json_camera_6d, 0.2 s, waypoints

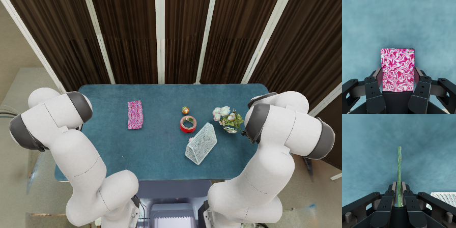R 430 109 1197, -34 32 88, -62 63 -47, 8. L -559 155 1208, -2 57 82, 4 82 -57, 53. Camera 1131, 3 -55 -83
{"right": {"position": [0.430, 0.109, 1.197], "rotation": [0.709, 0.705, 0.014, -0.617, 0.631, -0.470], "gripper": 0.008}, "left": {"position": [-0.559, 0.155, 1.208], "rotation": [0.999, -0.023, 0.036, 0.039, 0.821, -0.569], "gripper": 0.053}}

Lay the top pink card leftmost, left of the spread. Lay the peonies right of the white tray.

{"right": {"position": [0.440, 0.149, 1.169], "rotation": [0.676, 0.736, -0.009, -0.669, 0.609, -0.425], "gripper": 0.000}, "left": {"position": [-0.567, 0.154, 1.219], "rotation": [0.999, -0.015, 0.034, 0.031, 0.835, -0.549], "gripper": 0.054}}
